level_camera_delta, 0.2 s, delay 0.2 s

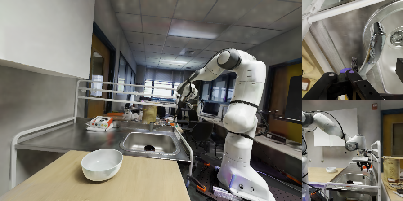R 257 196 1072, -32 94 11, -32 0 -95, 54. Camera 383, 0 5 100, 100 -9 0

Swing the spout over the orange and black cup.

R503499503500501501501
